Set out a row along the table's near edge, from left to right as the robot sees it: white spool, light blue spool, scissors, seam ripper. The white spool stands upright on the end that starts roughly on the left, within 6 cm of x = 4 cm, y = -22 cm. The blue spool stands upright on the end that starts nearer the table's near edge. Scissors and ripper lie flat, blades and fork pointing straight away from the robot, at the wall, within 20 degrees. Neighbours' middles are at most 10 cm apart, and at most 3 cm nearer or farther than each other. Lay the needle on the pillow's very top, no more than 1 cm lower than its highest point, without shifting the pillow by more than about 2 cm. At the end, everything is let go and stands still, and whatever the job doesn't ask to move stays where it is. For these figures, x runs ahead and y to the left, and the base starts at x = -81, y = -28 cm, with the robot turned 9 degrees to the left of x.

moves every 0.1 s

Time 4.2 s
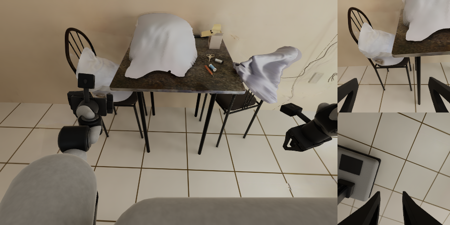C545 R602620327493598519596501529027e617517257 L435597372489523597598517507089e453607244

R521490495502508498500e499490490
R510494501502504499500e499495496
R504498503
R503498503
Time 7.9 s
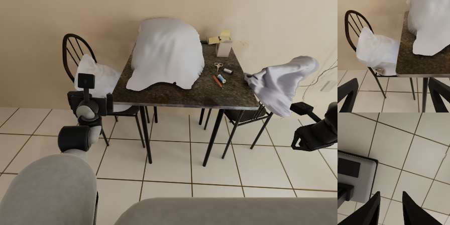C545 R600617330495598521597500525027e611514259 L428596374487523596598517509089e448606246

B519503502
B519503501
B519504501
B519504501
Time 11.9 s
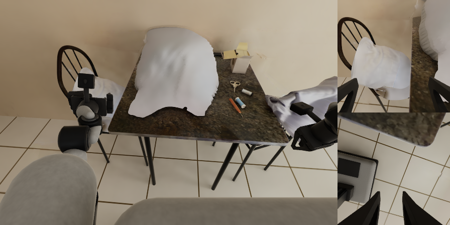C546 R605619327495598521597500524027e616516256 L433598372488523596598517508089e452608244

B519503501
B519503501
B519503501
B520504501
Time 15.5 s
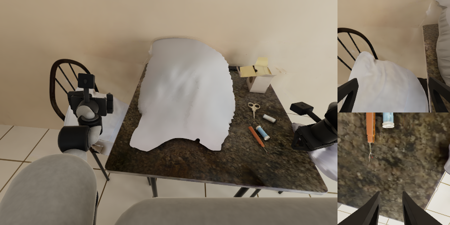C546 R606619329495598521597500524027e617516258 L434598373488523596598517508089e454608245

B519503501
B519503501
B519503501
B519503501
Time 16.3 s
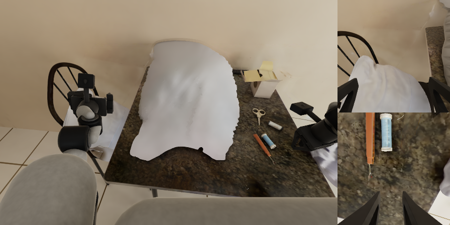C546 R606621327495598521597500523027e616518256 L434600372488523597598517508089e452610245

B519503501
B519503502
B519503502
B519503501
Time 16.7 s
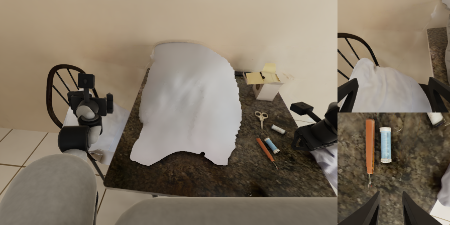C546 R602618326495598521597500525027e613515255 L429597369487523596598517509089e449607242

B520504501
B520504501
B520503502
B519503502
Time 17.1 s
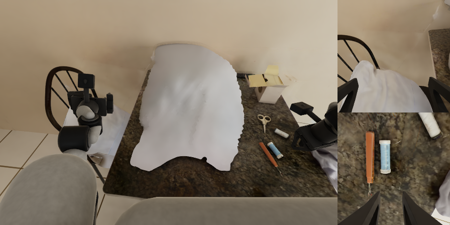C546 R605618329495598521597500524027e616516258 L433597373487523596598517509089e452607246

B519503501
B519503501
B519503501
B519503502
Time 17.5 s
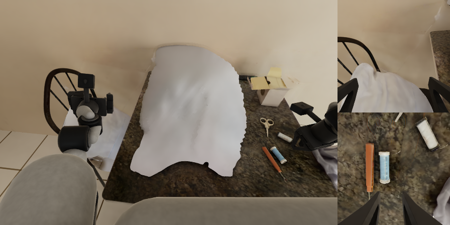C545 R603614325495598521597500523027e613512254 L432594371489523597598517507089e449604243

B519503502
B519503501
B514502501
B510502501
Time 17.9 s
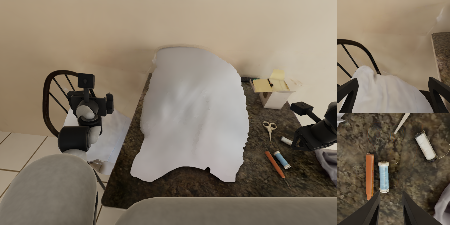C545 R609622325495598521597500524027e620519253 L437601370488523597598517508089e456611242

B505501500
hold
hold
hold
R496504492502500500500
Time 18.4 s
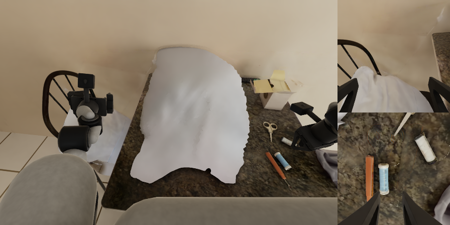C545 R609622324495597522597499524027e620519253 L437601370488523597598517508089e456611242

R491509485504501501500
R486514475505502502500
R487515474507503502500
R489514474506503501500
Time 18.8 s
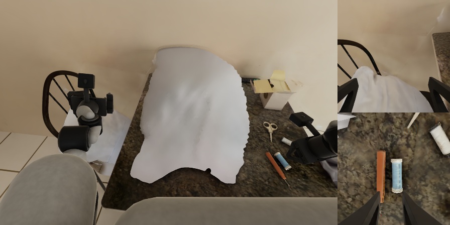C545 R604627317493595531598500520027e620518248 L437601370488523597598517508089e456611242

R493511480504502500500
R494507488503501501500
R495508491503501501500
R496509492503501500500
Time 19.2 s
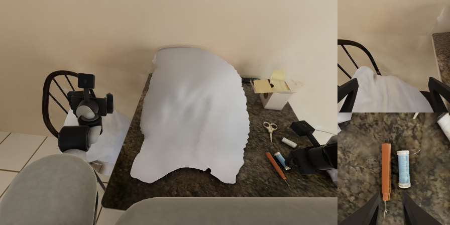C545 R602630313494593537598500518027e620518246 L437601370488523597598517508089e456611242

R495509491502500500500
R495508493502500501500
R496507494502501501500
R498505494
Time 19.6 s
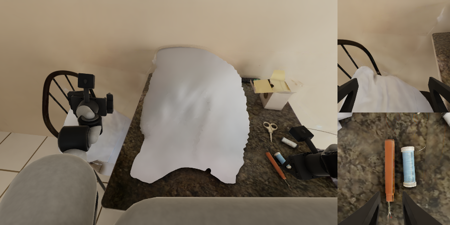C545 R601632312493591540599500517027e620520246 L437601370488523597598517508089e456611242

R498506495
R498507498
R499507498
R499504498
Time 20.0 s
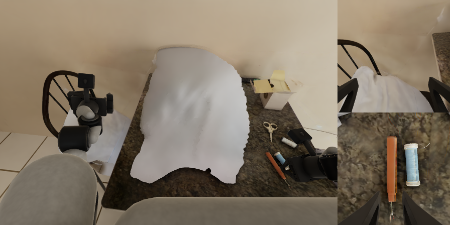C545 R600634311493591540599501516027e620521246 L437601370488523597598517508089e456611242

R500502499
hold
R500502499
hold
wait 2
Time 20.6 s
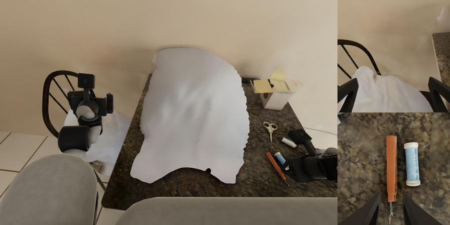C545 R600634311493591540599500517027e620521247 L437601370488523597598517508089e456611242

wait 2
R500503499501500500500
R500505499
R499508497
R499506497
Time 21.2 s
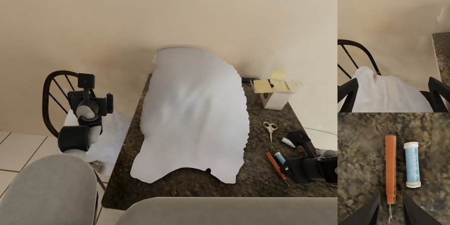C545 R600636311493591541599500517027e621522248 L437601370488523597598517508089e456611242

R498506498
R499507500
R499508500
R499508501
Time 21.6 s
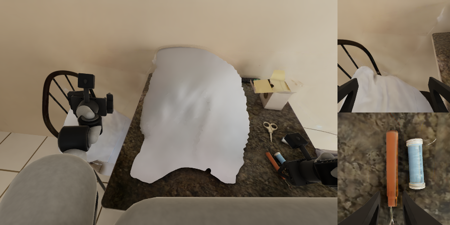C545 R600639311493591541599500517027e621524249 L437601370488523597598517508089e456611242

R500507501
R499507501
R499504502
R499504502
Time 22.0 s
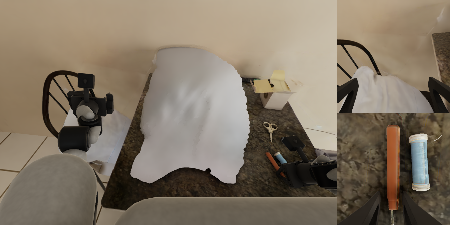C545 R599642310493591540599501517027e621526251 L437601370488523597598517508089e456611242

R500504503
R500505502
R500500500
hold
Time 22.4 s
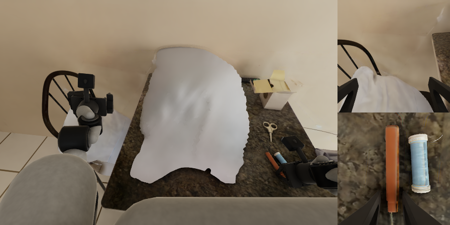C545 R599643311493591540599500516027e621526251 L437601370488523597598517508089e456611242

R500499499
R500498499
R500496499
R499497500
R500498499500500500480
R499498500500500500480
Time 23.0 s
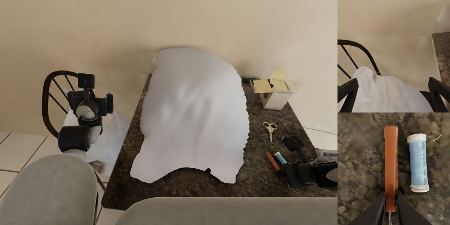C545 R600642311493591540599500517014e621526251 L437601370488523597598517508089e456611242

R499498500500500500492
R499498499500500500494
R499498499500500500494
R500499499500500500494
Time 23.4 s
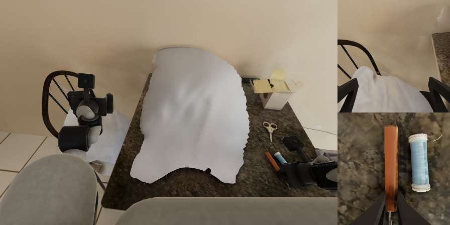C545 R599642311493591540599500517014e621526251 L437601370488523597598517508089e456611242

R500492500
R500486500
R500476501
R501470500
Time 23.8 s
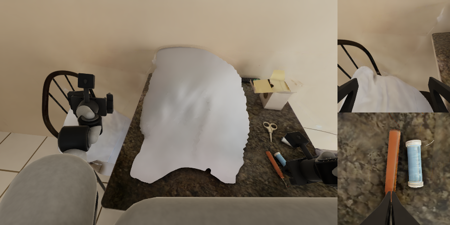C545 R599635311494591541598499517002e621522248 L437601370488523597598517508089e456611242

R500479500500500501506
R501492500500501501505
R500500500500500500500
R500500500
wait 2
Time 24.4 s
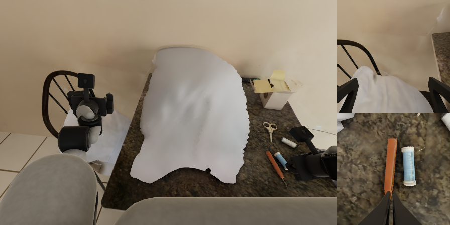C545 R600631312494591542599498517003e620519245 L437601370488523597598517508089e456611242

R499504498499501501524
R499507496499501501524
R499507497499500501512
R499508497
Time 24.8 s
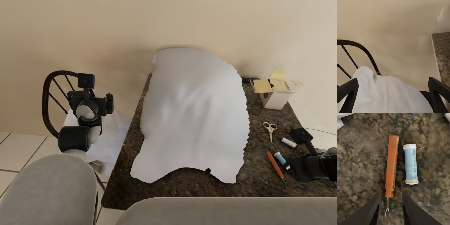C545 R600632311494591541599499517027e620520245 L437601370488523597598517508089e456611242

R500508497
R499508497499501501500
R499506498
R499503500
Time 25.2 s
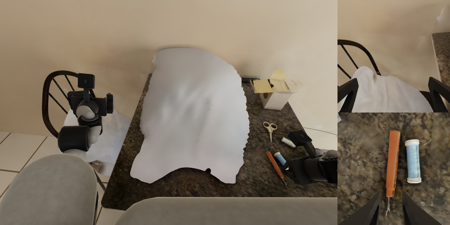C545 R599634310493591541599500517027e620521246 L437601370488523597598517508089e456611242

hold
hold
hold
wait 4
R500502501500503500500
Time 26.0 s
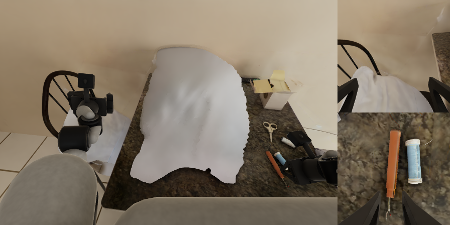C545 R600635310494591541599500516027e620521247 L437601370488523597598517508089e456611242

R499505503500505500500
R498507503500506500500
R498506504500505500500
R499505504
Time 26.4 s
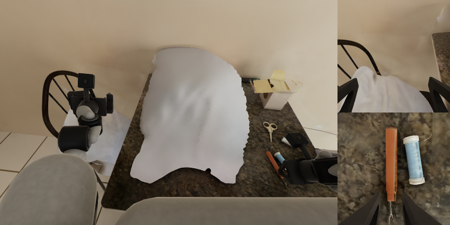C545 R599638310497591540600500508027e621524249 L437601370488523597598517508089e456611242

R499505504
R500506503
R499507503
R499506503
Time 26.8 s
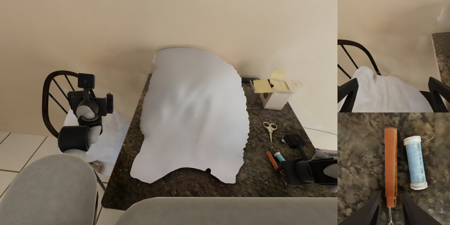C545 R599641311497591540600500508027e621526251 L437601370488523597598517508089e456611242

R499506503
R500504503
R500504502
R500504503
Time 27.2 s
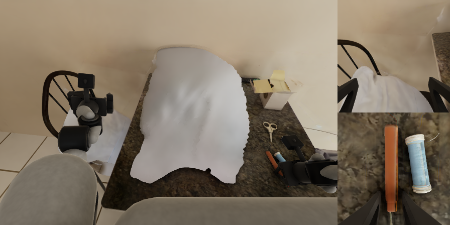C545 R599643311497591540600500508027e621527252 L437601370488523597598517508089e456611242

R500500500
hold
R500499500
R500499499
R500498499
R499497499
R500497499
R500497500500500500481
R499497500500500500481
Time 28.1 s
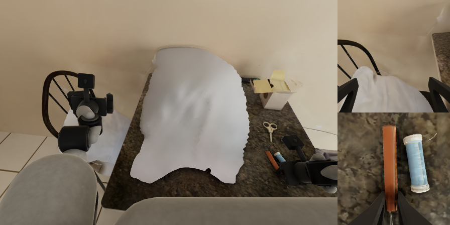C545 R599642311497591540600500507015e621527252 L437601370488523597598517508089e456611242

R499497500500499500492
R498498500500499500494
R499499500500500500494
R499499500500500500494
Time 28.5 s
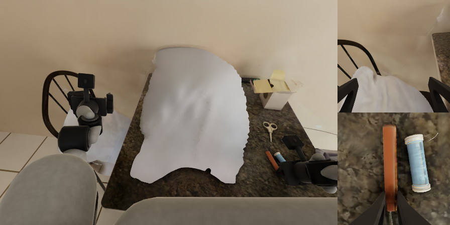C545 R599642311497591541600500508014e621527252 L437601370488523597598517508089e456611242

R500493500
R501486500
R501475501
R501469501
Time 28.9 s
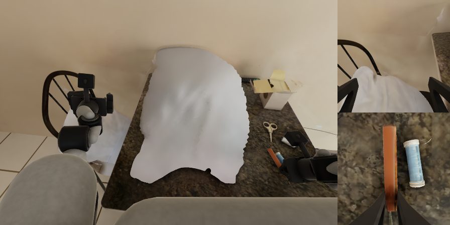C545 R599635311497591541600499508014e621523249 L437601370488523597598517508089e456611242

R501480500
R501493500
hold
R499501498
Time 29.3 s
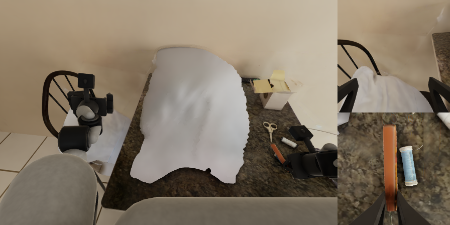C545 R599631312498591542600499508014e620520246 L437601370488523597598517508089e456611242

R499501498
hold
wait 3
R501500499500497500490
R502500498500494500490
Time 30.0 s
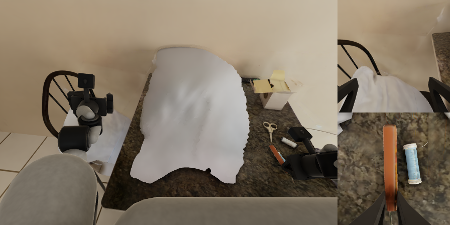C545 R598632311495591540599501510014e620520246 L437601370488523597598517508089e456611242

R504500497500488500490
R507500498501483499490
R511500498501482498490
R510500496501481499490
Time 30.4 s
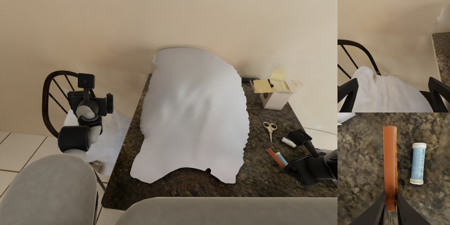C545 R599633309485591538594502534014e620518244 L437601370488523597598517508089e456611242

R509499497501481499490
R509499497501481499490
R508499499502480499490
R508499498502480499490
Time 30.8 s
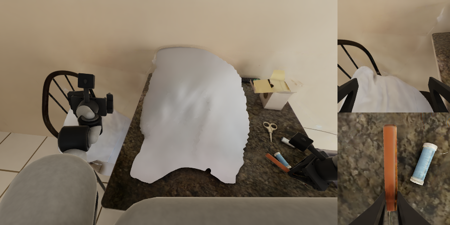C545 R601633307475591532581501559014e619517242 L437601370488523597598517508089e456611242

R508499498501481499490
R508499498501481499490
R508499499502480499490
R508499499502480499490
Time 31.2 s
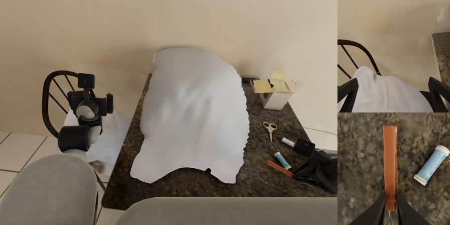C545 R604634304467591524561501579014e619517242 L437601370488523597598517508089e456611242

R508500498501480500490
R507500498501480500490
R506500500501480499490
R503501498501479500490
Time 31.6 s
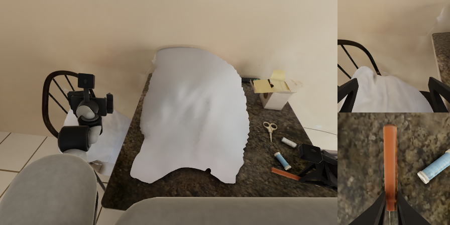C545 R607634302462591515537500593014e619517243 L437601370488523597598517508089e456611242

R504501498501479500490
R506502498501480500490
R504502498501479500490
R504502497500479500490
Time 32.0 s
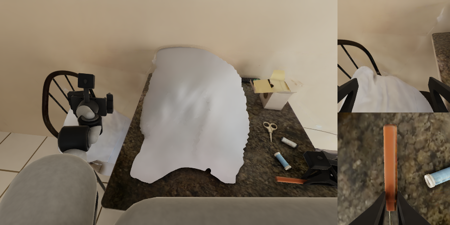C545 R609634300459591504509500600014e620519246 L437601370488523597598517508089e456611242

R504501497500479500490
R504502497501479500490
R504502497501480500490
R504502497500480501490
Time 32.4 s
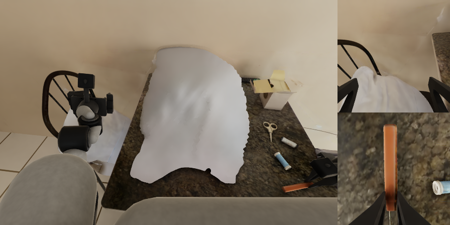C545 R611634298460591493481499598014e621522249 L437601370488523597598517508089e456611242

R504502497500479500490
R505503497500479500490
R503502496500479501490
R505502497500479500490
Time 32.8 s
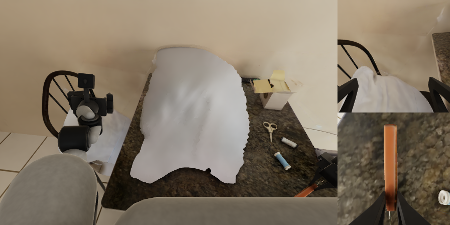C545 R614635296464591481454500589014e621525254 L437601370488523597598517508089e456611242

R504502497500479500490
R504502498501480501490
R503502498501480501490
R504503497500480501490
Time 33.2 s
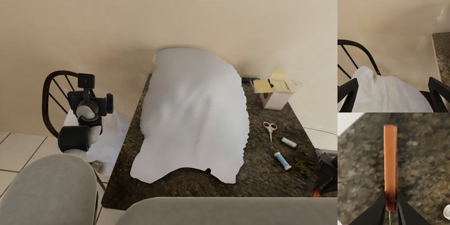C545 R616636293471591472430500572014e621527257 L437601370488523597598517508089e456611242

R503502498500480501490
R504502498501480501490
R503502497500480501490
R502502497500480501490
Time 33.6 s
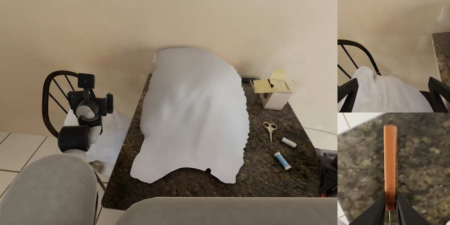C545 R620636291480592465413501550014e621530260 L437601370488523597598517508089e456611242

R502502497500479501490
R501501496500479502490
R501502497500480502490
R501503496500482501490
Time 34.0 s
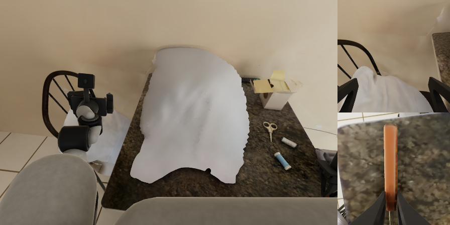C545 R622637290491592461403500523014e621532261 L437601370488523597598517508089e456611242

R500506497499488501490
R499507498499494501490
R500507499500497501490
R498506501500497501490
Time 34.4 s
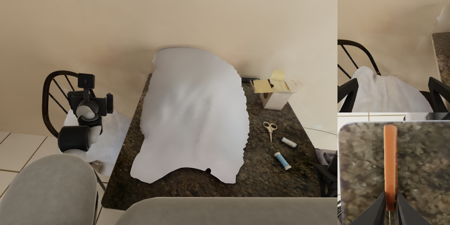C545 R622639288494591459401500515014e621533262 L437601370488523597598517508089e456611242

R498506502
R497507504
R498505503501499501526
R499502503501500500526
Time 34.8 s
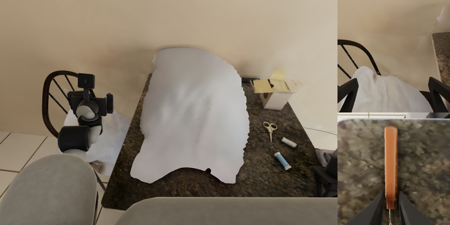C545 R621641288494591459401499513027e621535262 L437601370488523597598517508089e456611242

R500501503500500500520e497499504
R500500503
R499499505
R499499505
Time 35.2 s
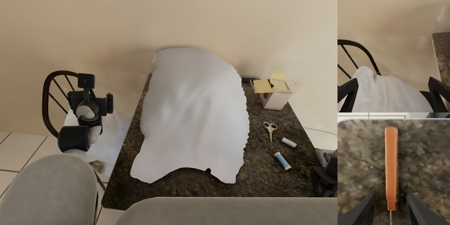C545 R622642288494591459401499514038e620535263 L437601370488523597598517508089e456611242

hold
hold
hold
hold
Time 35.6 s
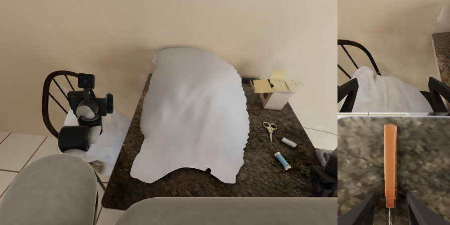C545 R621642289493591459401499513038e620535263 L437601370488523597598517508089e456611242

hold
hold
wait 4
R501496500
R500491500
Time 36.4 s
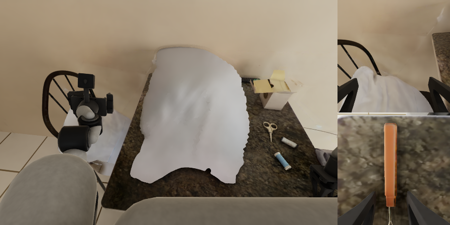C545 R621641290494591460401499513038e620534263 L437601370488523597598517508089e456611242

R495483499501499500500
R491477497
R478482497501496500500
R470489496502493499500
